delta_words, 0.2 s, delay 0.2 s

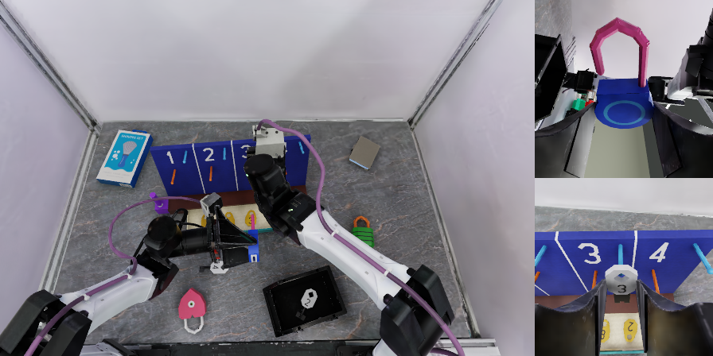R 2 657 395, -9 36 93, 100 -1 9, 33. L -28 666 179, 99 2 17, -2 -97 24, 62. Camera 877, 1 88 47, 100 -1 0

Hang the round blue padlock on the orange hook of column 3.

R left 1 away 6 tipaway 0 close 33 L tipaway 0 close 41
